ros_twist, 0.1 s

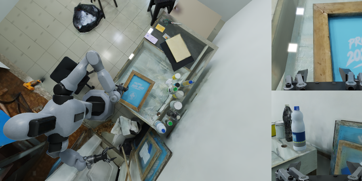R 417 -331 197, 94 25 -24, 26 -97 0, 90. L 442 321 40, 21 45 -87, 91 -42 0, 63. Camera 565 200 1227, -1 6 -100, 100 8 0

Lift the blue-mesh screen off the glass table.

right_twist: {linear: {x: 0.000, y: 0.000, z: 0.000}, angular: {x: 0.00, y: 0.00, z: 0.00}}
right_gripper: {position: 0.090}
left_twist: {linear: {x: -0.001, y: 0.001, z: -0.021}, angular: {x: 0.00, y: 0.00, z: 0.00}}
left_gripper: {position: 0.063}
